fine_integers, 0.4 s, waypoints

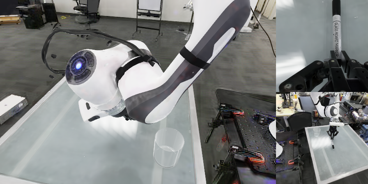R 562 40 35, -12 -53 -84, -97 23 -1, 15. Camera 452 464 467, 15 -79 -60, -98 -20 3
56178,4019,3463,16403,-20806,4926,1512

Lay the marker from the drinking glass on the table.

56030,4131,3470,16378,-20730,4959,0
